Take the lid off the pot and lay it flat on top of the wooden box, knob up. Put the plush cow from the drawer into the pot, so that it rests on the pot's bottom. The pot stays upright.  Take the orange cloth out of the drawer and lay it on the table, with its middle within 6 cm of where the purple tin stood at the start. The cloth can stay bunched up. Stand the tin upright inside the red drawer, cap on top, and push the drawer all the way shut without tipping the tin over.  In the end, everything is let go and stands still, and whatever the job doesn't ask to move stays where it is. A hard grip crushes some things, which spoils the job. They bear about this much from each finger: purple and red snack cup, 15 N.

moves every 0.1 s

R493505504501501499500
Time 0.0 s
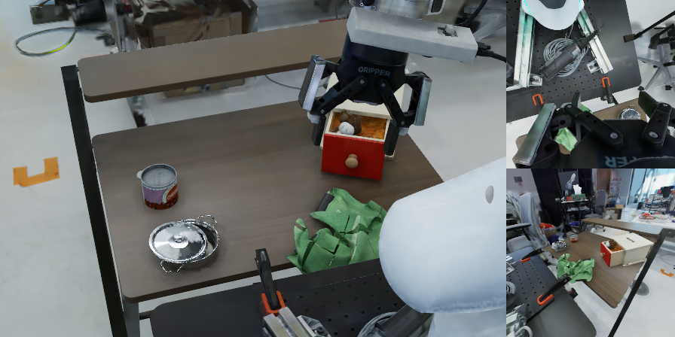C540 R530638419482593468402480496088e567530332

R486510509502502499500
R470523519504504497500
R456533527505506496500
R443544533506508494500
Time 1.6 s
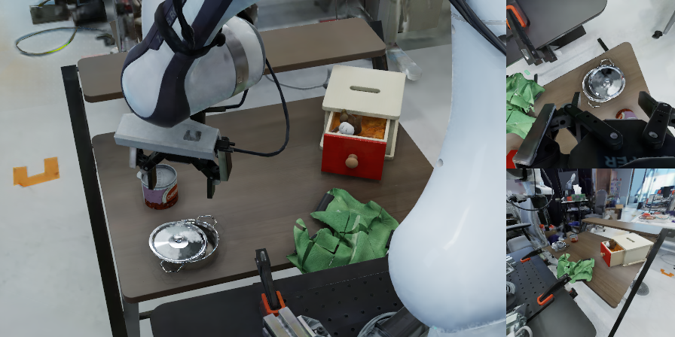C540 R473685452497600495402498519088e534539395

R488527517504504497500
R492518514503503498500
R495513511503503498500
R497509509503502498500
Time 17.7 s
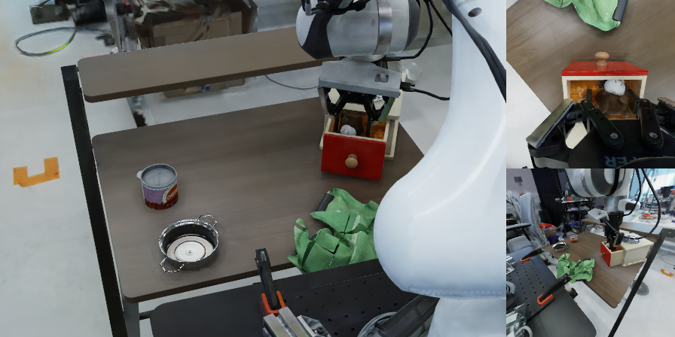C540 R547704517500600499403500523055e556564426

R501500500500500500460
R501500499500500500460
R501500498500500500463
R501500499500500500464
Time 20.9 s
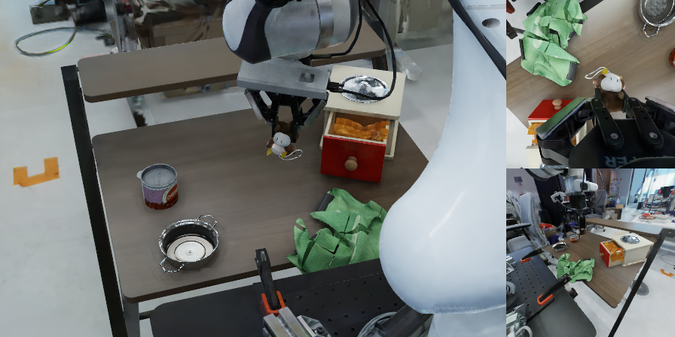C540 R512687489499600499402500522031e543545407

R436498445
R436498446
R436498447
R439502450
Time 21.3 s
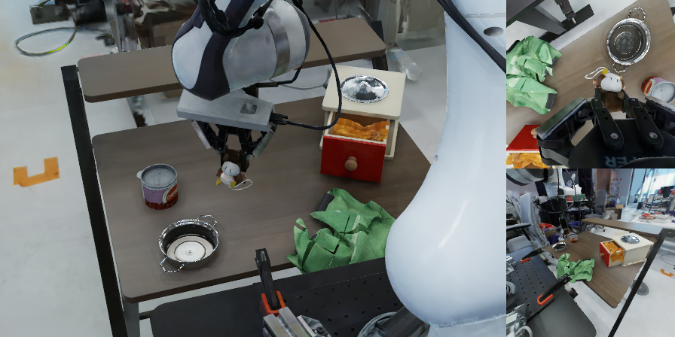C540 R491689472499600499403499522031e536543402

R441505453
R453518463
R462531472
R477546485
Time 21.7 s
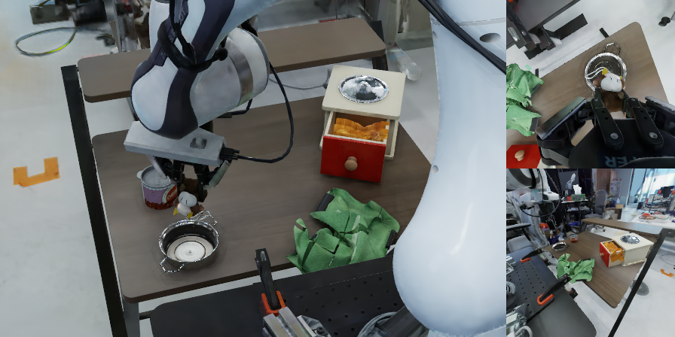C540 R476694459499600500403499522031e529544400

R487558495
R494556503
R496550508
R494538510
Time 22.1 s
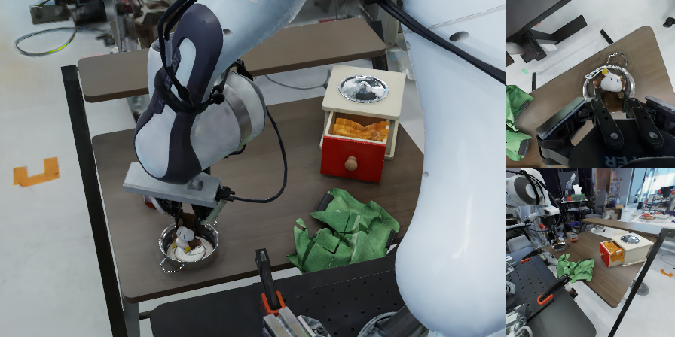C540 R475707456499600499403499523031e523552405

R493528510
R492519509
R493513508
R493509508
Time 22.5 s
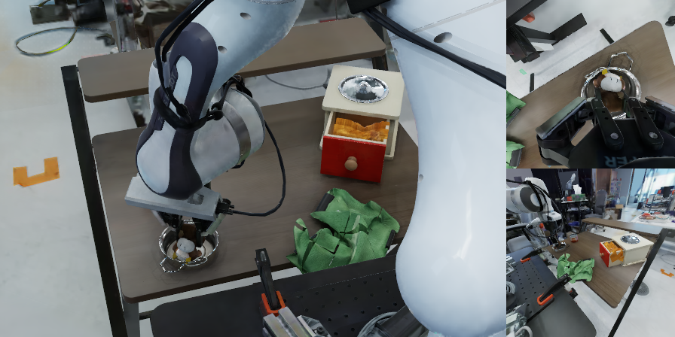C540 R475715457499600499403500523031e520557409

R494507507
R494505507
R495504507
R495503506
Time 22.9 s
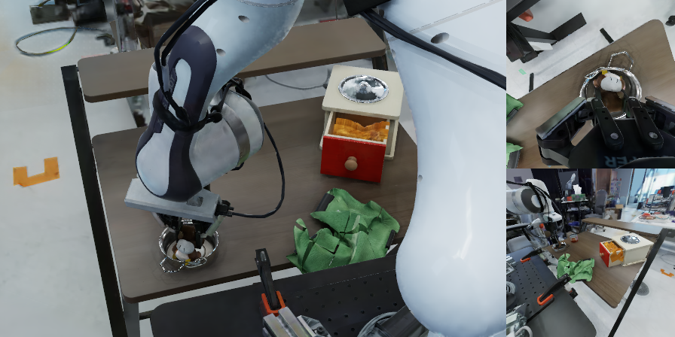C540 R474716457499600499403499523031e520558409

R495503506
R495503506
R495503506
R496502505
R497502503
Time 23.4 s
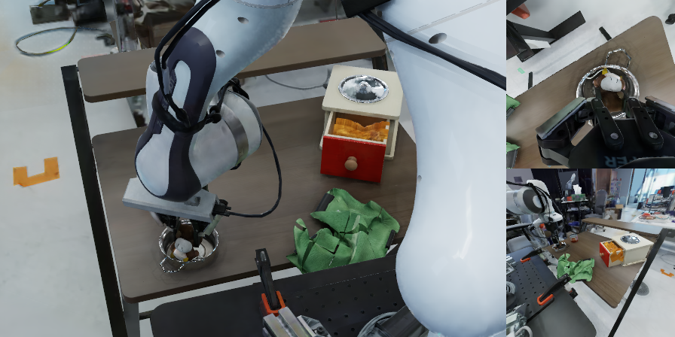C540 R473716458499600500403499523031e519559410

R499501501
hold
hold
hold
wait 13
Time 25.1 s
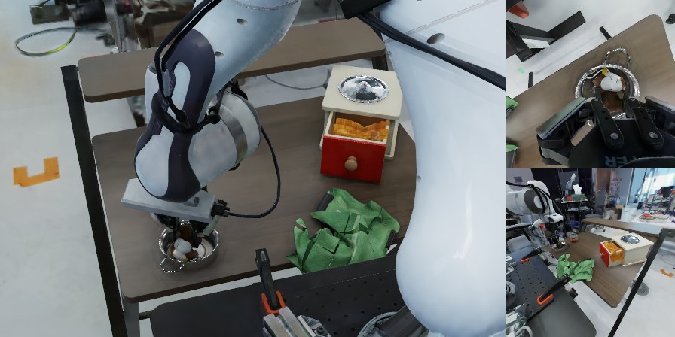C540 R473717459500600500403500523030e519559410

R500498500500500500523
R500498500500500500523
R500488500500495500523
R500478500500489500516
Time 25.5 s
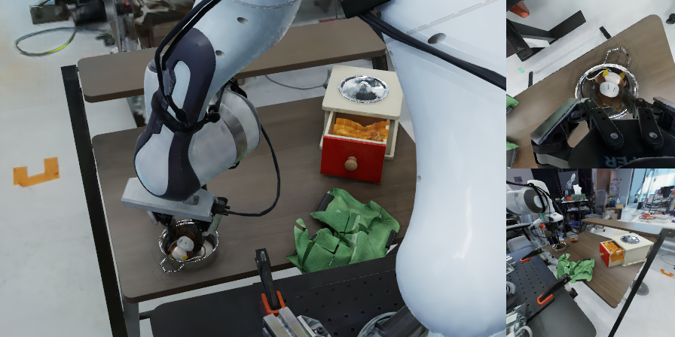C540 R473716459500600500402500521050e520558409

R500462501500480500507
R500450501499472500500
R497453512499468500535
R493460522499466501535
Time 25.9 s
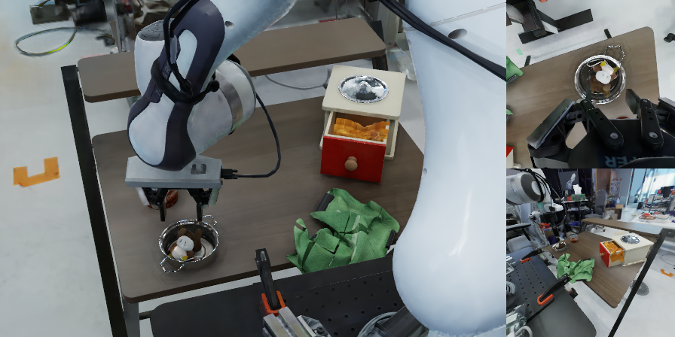C540 R472705460501600500400501500056e524552407

R485477539499463501532
R477491553499461501523
R470502562499461501513
R465511566499462501500
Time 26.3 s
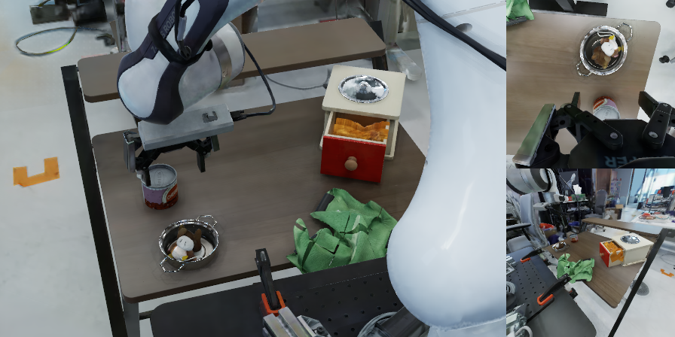C540 R468695475502600501408502460088e528553410

R466518560498466502500
R467522553498470502500
R473526540498477502500
R478527530498483502500
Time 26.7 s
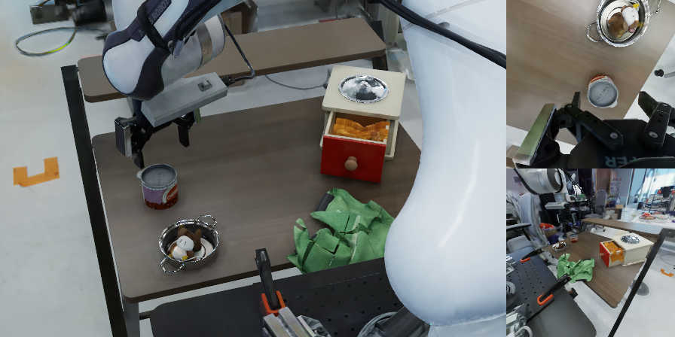C540 R462697489502600501423502437088e527563417

R483526519498489502500
R486524513499493503500
R489521508499495503500
R491518506499496502500
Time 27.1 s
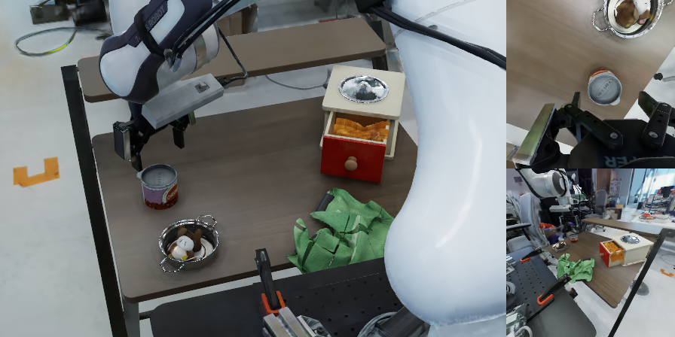C540 R460701492502600500426502432088e525568420

R491514504499497502500
R492512504499498502500
R492511503499498502500
R493510502499498502500
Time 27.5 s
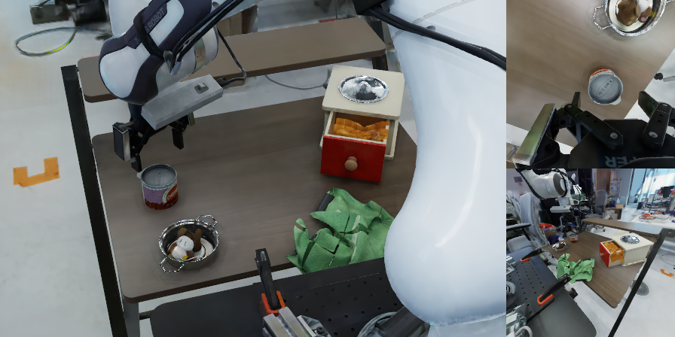C540 R459702492502600500427502432088e525569421

R493510501499498502500
R494510501499498502500
R496507501
R497504502
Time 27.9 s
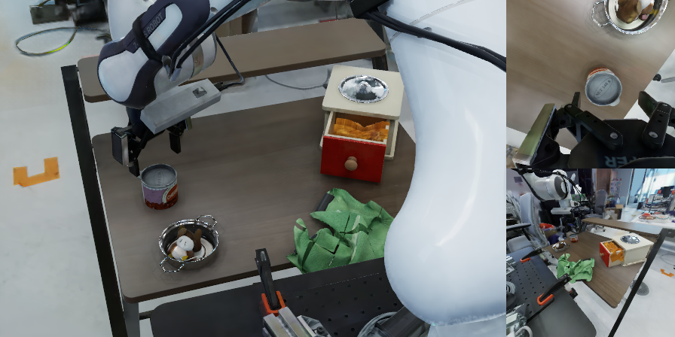C540 R458704492501600499428500431088e525571422

R498501502
R499499501
R499498500
R499498499
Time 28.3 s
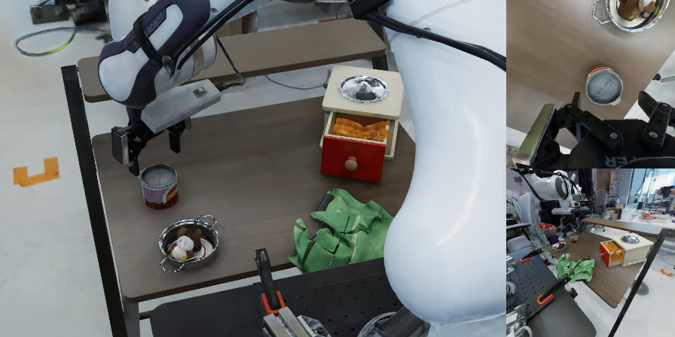C540 R457705493501600499428500430088e525572422

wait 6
R501499498
R501499498
R502499498
R502500498
R502499498
R502499499
R502499499
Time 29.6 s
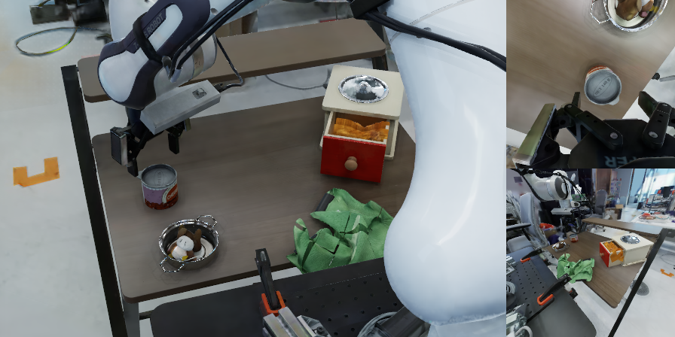C540 R457705493500600499428500431088e525572422

R502499500
hold
hold
hold
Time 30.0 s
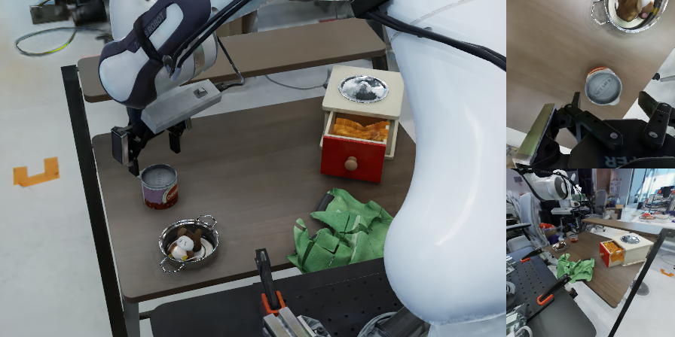C540 R458704493500600499428500431088e525572422

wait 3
R500506501
R501513502
R502520502
R501526503
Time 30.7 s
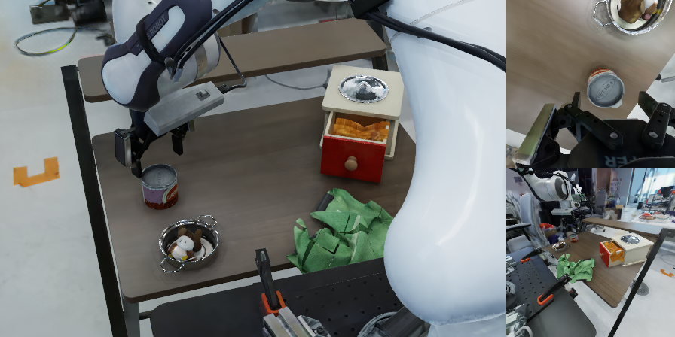C540 R459706493500600499428500431088e525572423

R499526503
R497524503
R495519504
R494515505
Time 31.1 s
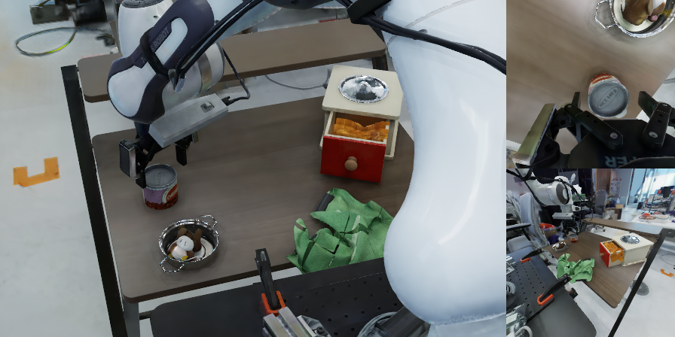C540 R460711492500600499428499431088e525574424

R493511506
R493509506
R493508507
R494508507
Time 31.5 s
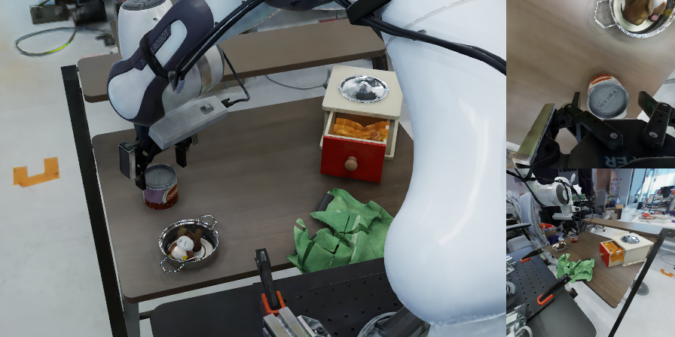C540 R460712492500600499428499431088e524575424

R494508507501500500478
R494508506501500500478
R494507505501499500480
R496506504501499500490
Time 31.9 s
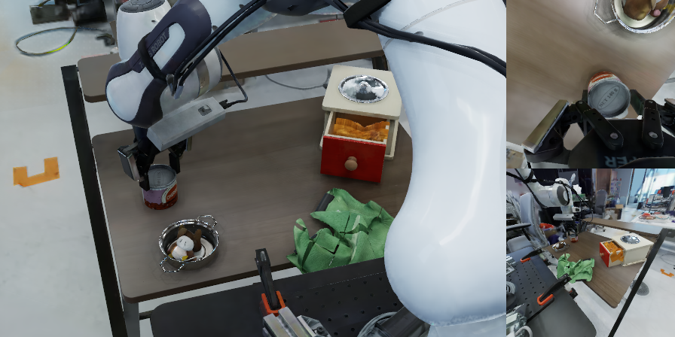C540 R459713493500600499428500431066e524576424

R498503503
R500503501
R502503500
R502503500
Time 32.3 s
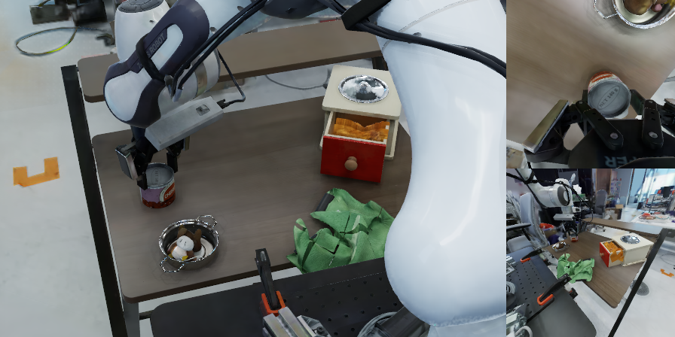C540 R458713493499600500428500431065e523577424

R503502499
R503502499
R503502499
R502502499
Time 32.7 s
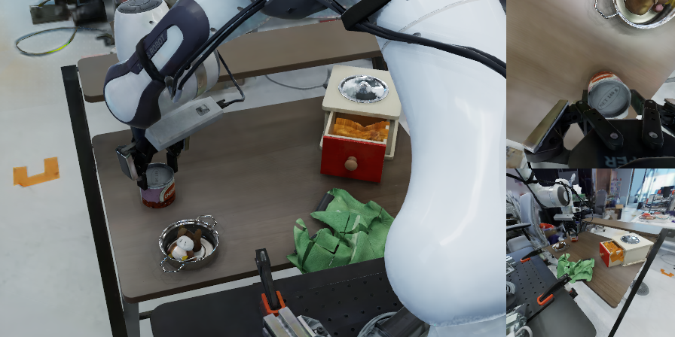C540 R458713493500600500428500430065e523577424

R502502499
R502502499
R502501499
R502501499
R502501499
R502501499
R502501499
R502492499
R502483499
R507468501
R512452502
R522447504499510500500
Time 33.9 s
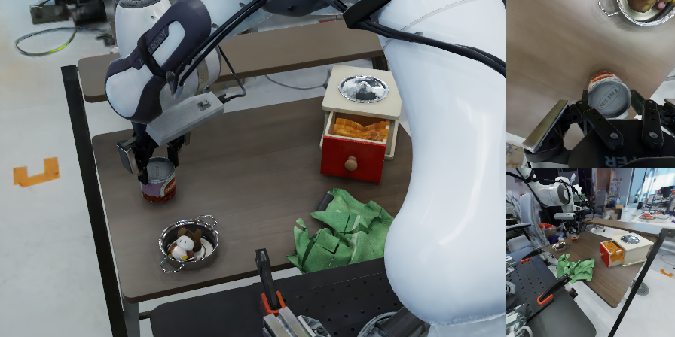C540 R459710496499600502428501431065e524576424

R532448501498519499500
R543458499497528499500
R550469497497534499500
R555477497496537500500
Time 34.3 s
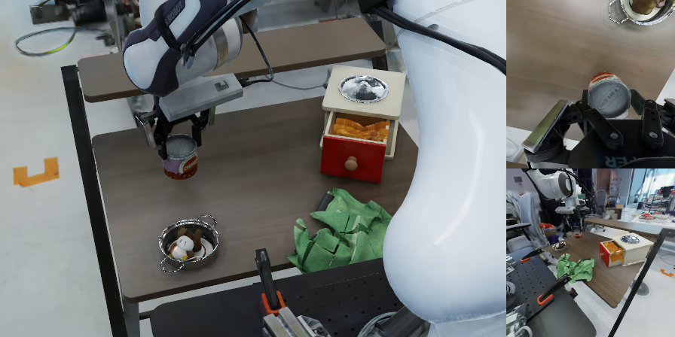C540 R468702500500600502416501447065e528569422

R556482498497538501500
R555483500498539501500
R553483502499539502500
R548486501499539502500
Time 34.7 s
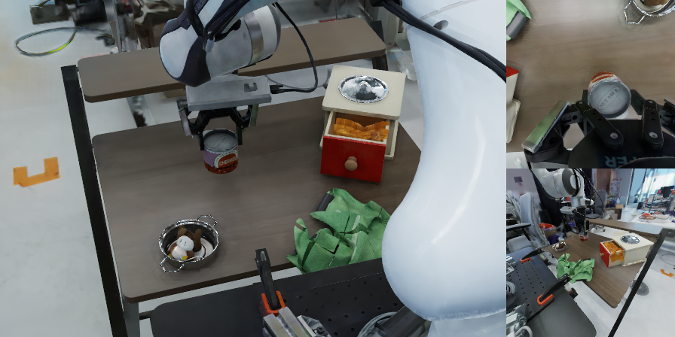C540 R488702504502600500401502485065e533565422

R544488501499539503500
R536498499500533503500
R529507498500527502500
R517514495499518502500
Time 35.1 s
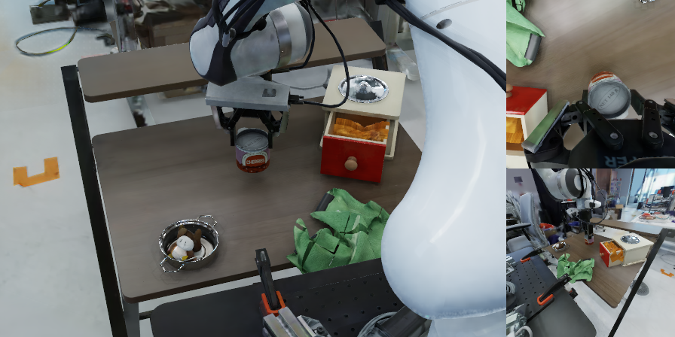C540 R501705507502600500401502515065e535565423

R507519495499511503500
R499518496499507503500
R496516497500505503500
R494509499500505503500
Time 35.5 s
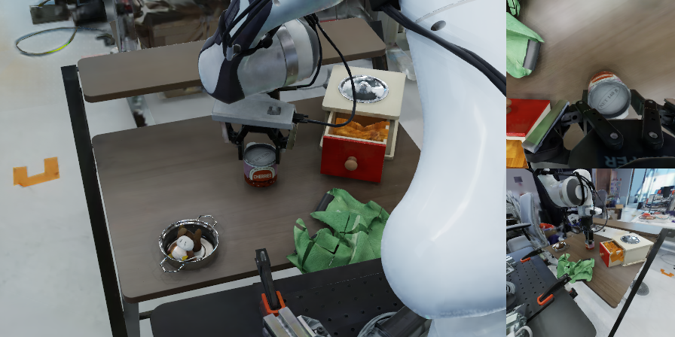C540 R504713505502600500402502519066e535568425

R493504500500504503500
R493499501500504503500
R493500501500504503500
R493500500499504503500
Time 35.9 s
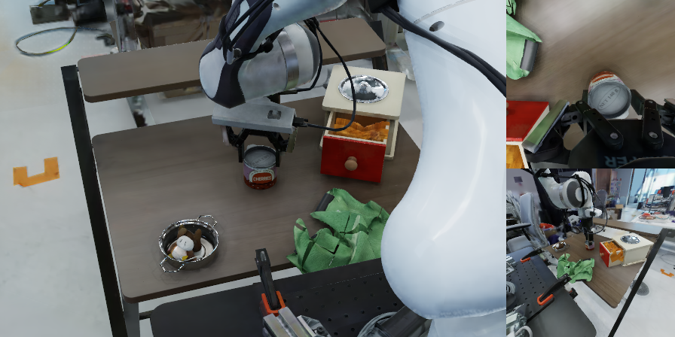C540 R504713506502600500402502520066e535569425

R493500500499504502500
R493500500499504502500
R493500500499504502500
R493500499499503502500
R493500499499503502500
R494500499499503502500
R494499498
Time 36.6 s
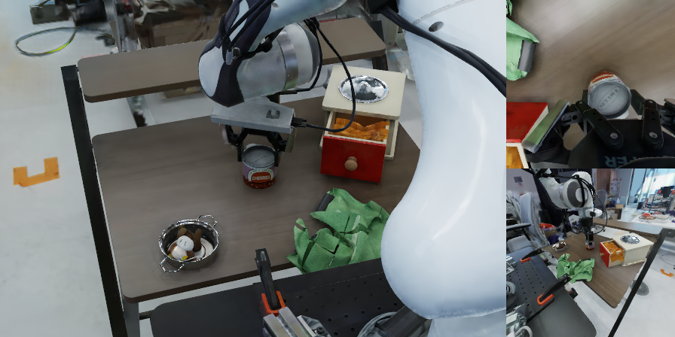C540 R504714506501600500402501522066e535570425

R495499498
R495499498
R496499498
R497499498
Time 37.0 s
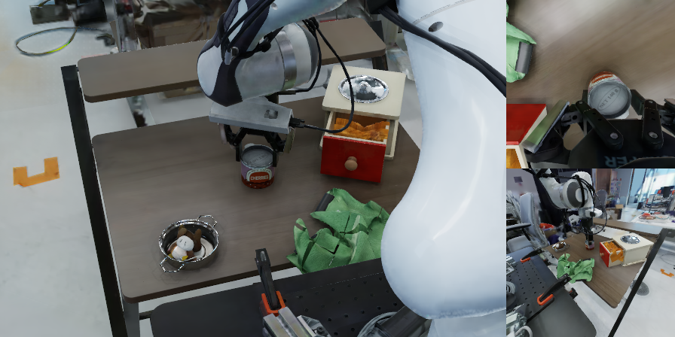C540 R503714506500600500403500523066e535570425

R498499498
R499499498
hold
R501499499
R501499499
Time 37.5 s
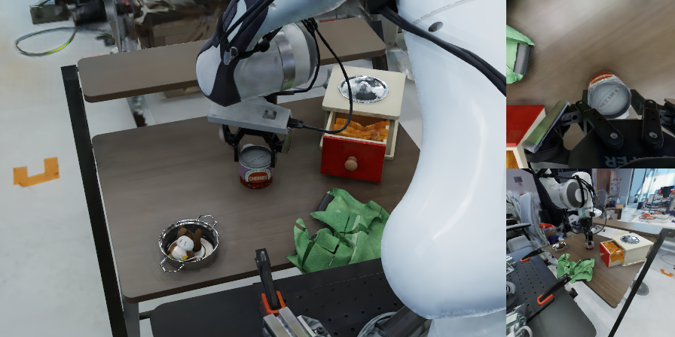C540 R502714506500600500403500523066e535570425

R503499499500500500516
R504499500500500500516
R504489500500500500514
R504477501501500500505
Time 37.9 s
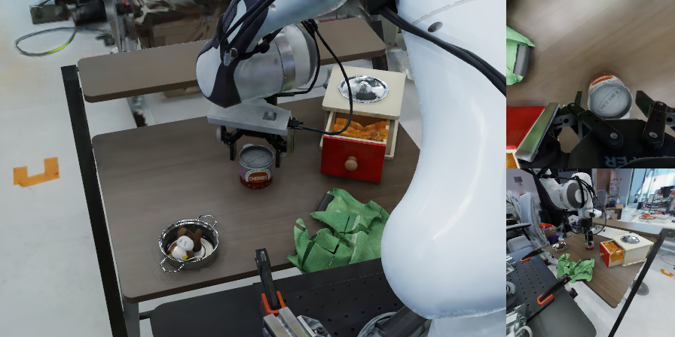C540 R502714506500600500403500523082e535570425

R505455502502500499500
R507434501503500499500
R520427501504500498460
R533427499504500498460
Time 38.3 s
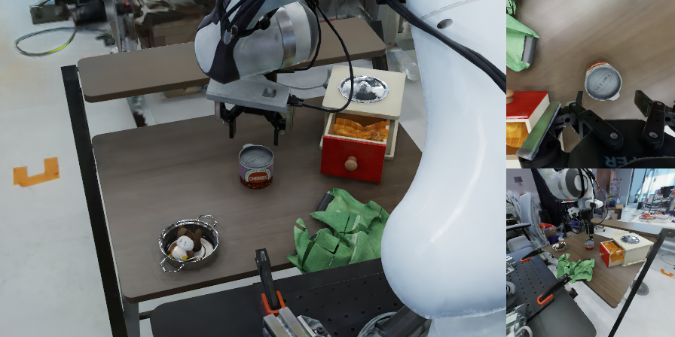C540 R502701510499600503403499524074e537563422

R556444501504500497460
R574461504504499497469
R589477508504498497479
R595487511505497498489
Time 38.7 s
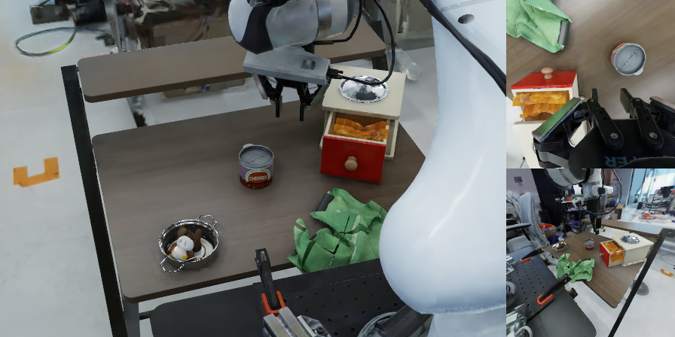C540 R522691513502600506403500526039e543555418

R587492513506497498500
R578493513506497499500
R558498510506497499500
R542503508505496499500
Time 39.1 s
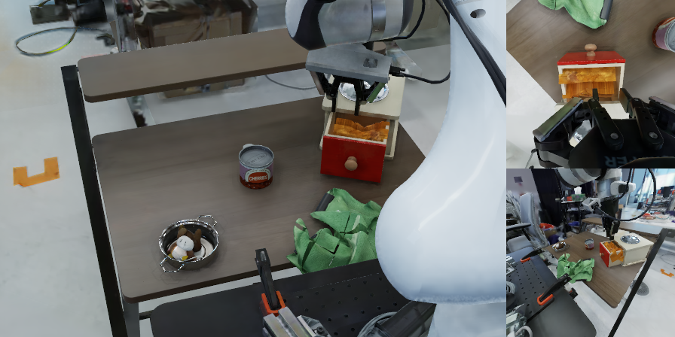C540 R545692517503599510404500526038e552555419

R525507505504496499500
R513511503504496499500
R507509503503497500500
R505506503503497500500
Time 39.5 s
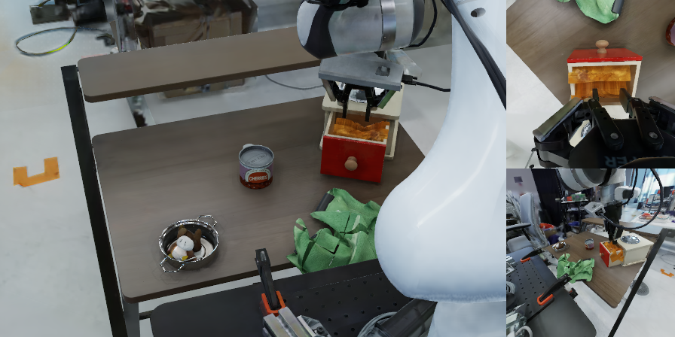C540 R549695518503599510403500526038e553557421

R505501504503497500500
R505497505503497500500
R505495505503497500500
R505495505503497500500
R505495505503498500500
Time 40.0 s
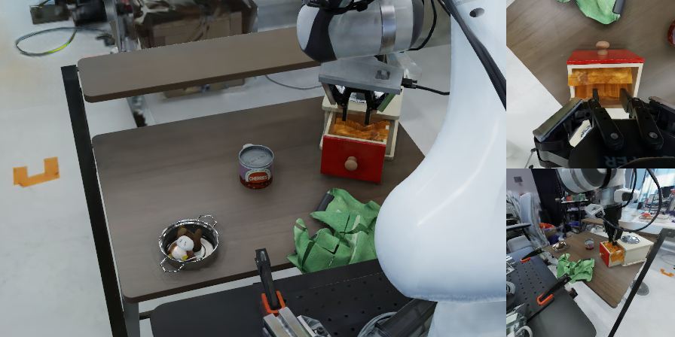C540 R549696518503599511403500525038e553557421

R505495505503498500500
R504496503503498500500
R503497501
R502498499
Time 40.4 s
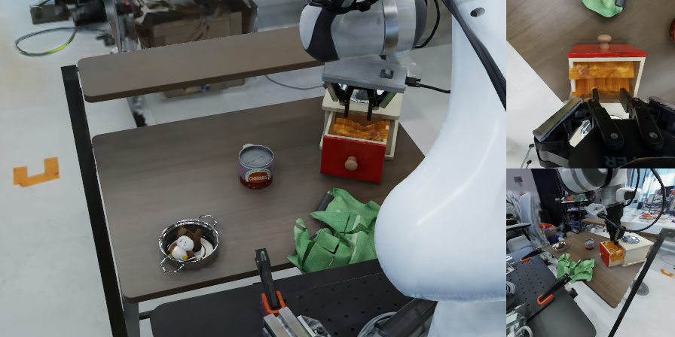C540 R550696519503599513403499524038e554557421

R501498497
R500498497
R500498497
R500497497
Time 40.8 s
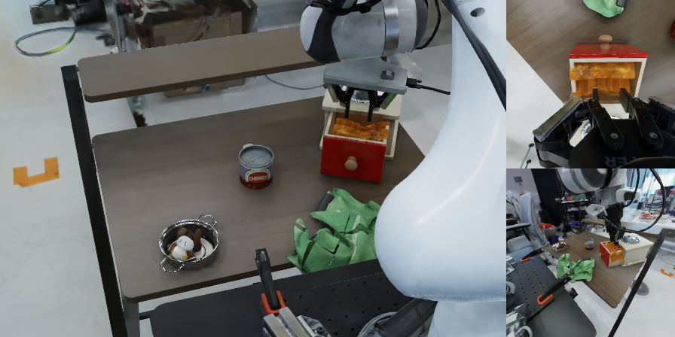C540 R550696519503599514403499523038e554557421

R500497498
R500497498
R500498499
hold
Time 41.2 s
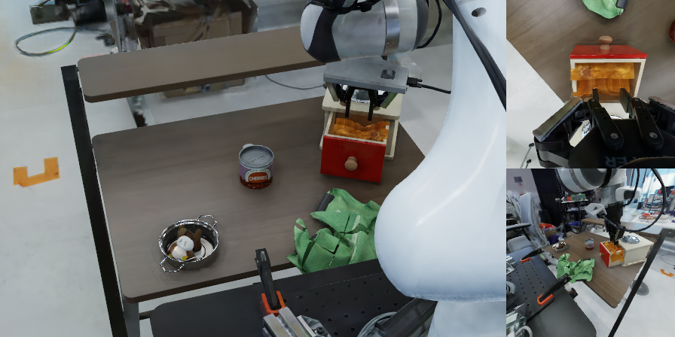C540 R550695519503599514403499523038e554557421

hold
hold
hold
R501499498498490500487
R502498497496479501487
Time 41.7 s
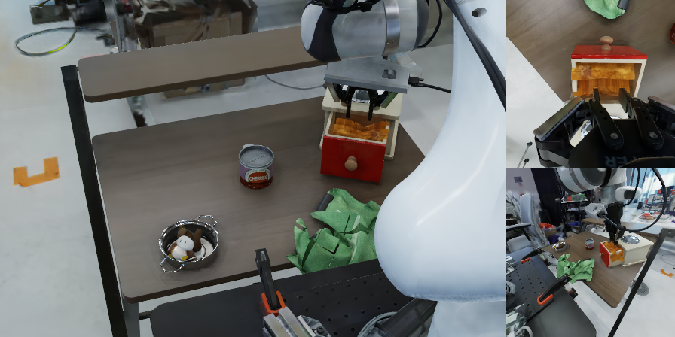C540 R550695518502599514402500518031e555556421

R503496494495471502489
R505494493493467503500
R506492493493466503500
R506491494492465503500
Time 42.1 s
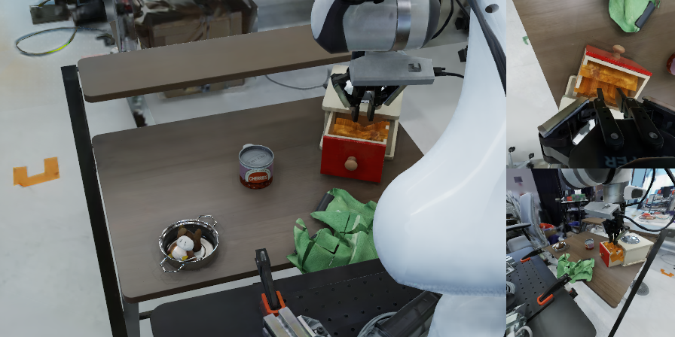C540 R551694516496600509401498486025e561556420

R505492495493465503500
R505493497493464502500
R505496498493464502500
R507497498493464502500
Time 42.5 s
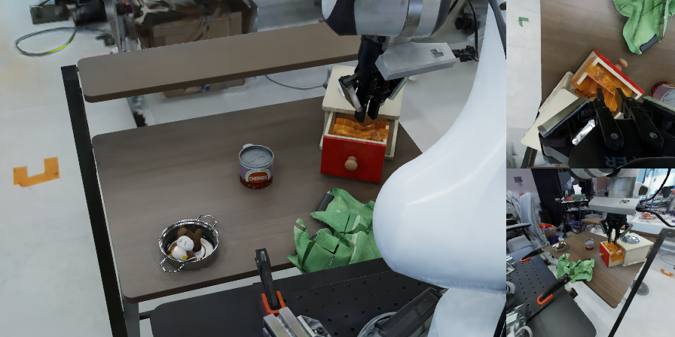C540 R552692513492600500413493452025e566556419

R508500500493464502500
R509503502493464502500
R510507503493464502500
R510509505494465502500
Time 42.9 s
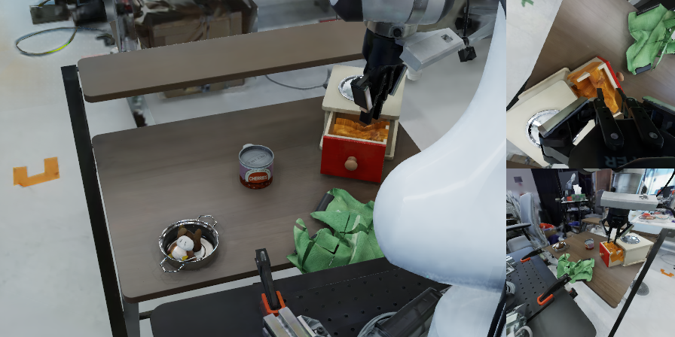C540 R554691510491599491436487424025e569557420

R510510505494465502500
R511510506494465502500
R510510506494469502500
R510509507495472502500
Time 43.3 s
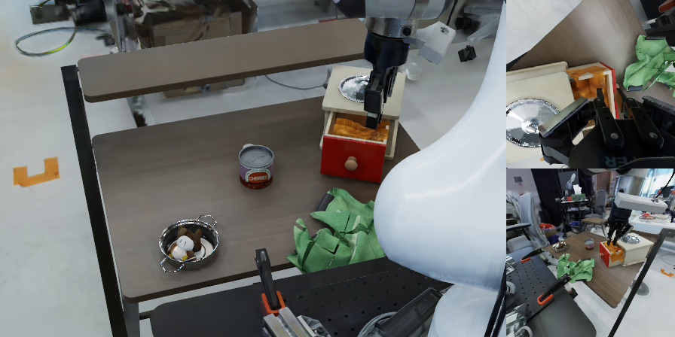C540 R555693509494598483466482408025e571560422

R509507508496482501500
R508506509497490500500
R507504509498496500500
R506503509
